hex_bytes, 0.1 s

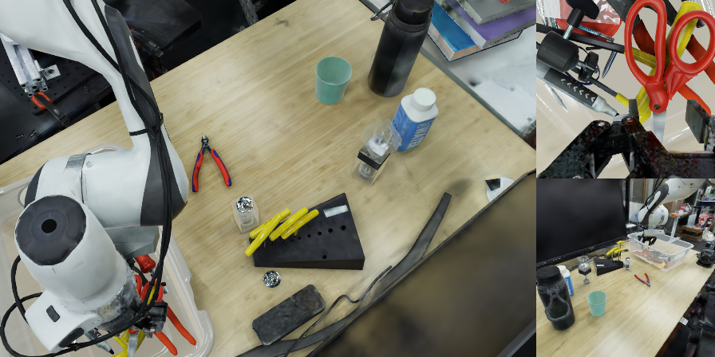R -211 770 115, 0 99 -14, 100 0 -3, 48. Camera 823, 1 89 45, 100 -1 0

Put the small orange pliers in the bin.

7F17FF780800800800751
